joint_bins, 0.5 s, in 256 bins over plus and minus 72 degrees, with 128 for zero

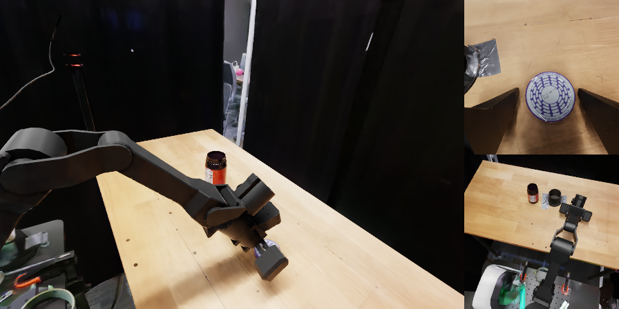R joints -5 127 81 -4 0 0, 545 -48 14, 64 -6 -76, -9 -100 1, 79. Camera 247 -324 474, 48 74 -47, 86 -51 6

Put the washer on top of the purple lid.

133 110 112 125 131 132 235
